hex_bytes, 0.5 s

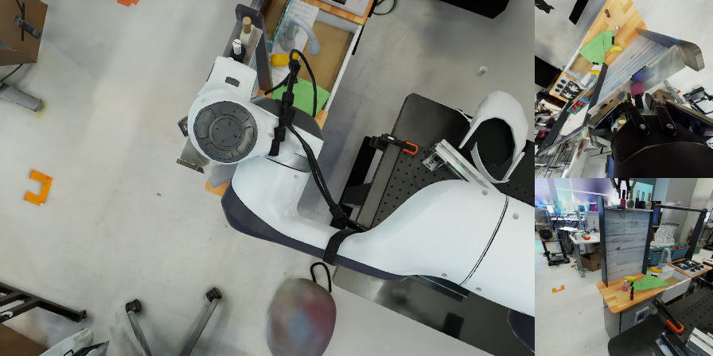R -104 741 173, -17 94 29, -90 -3 -44, 33. Camera 1259, 0 100 5, 100 0 0

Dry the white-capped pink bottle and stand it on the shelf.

7FE7FD7FA800800800A0D
